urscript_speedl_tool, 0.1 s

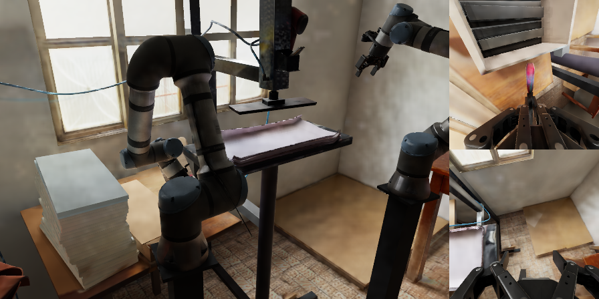R 642 263 1528, -18 90 40, 92 1 39, 88. L -108 741 1181, 55 82 -15, 82 -49 30, 12. Camera 824, 0 38 92, 100 0 0

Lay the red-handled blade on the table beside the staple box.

speedl(in_tool([0.000, 0.000, 0.000, 0.00, 0.00, 0.00]), a=5) # right
rq_move(0) # right
speedl(in_tool([-0.002, 0.001, 0.019, -0.01, 0.01, 0.08]), a=5) # left
rq_move(255) # left
